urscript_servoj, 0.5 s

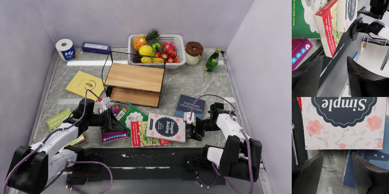R joints -12 66 27 -56 -48 -96, 148 -236 48, 10 73 -67, 99 -12 2, 56. L joints -19 59 20 -9 50 -39, 149 108 109, 16 -87 -46, -10 -48 87, 47. Camera -185 2 969, 51 -2 -86, -1 -100 2
servoj([-0.2029, 1.1597, 0.4703, -0.9699, -0.8298, -1.6840]) # right
rq_move(96) # right
servoj([-0.3296, 1.0249, 0.3478, -0.1556, 0.8813, -0.6877]) # left
rq_move(122) # left

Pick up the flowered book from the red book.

servoj([0.1189, 1.0598, 0.4076, -0.6299, -0.7890, -1.1932]) # right
rq_move(97) # right
rq_move(123) # left
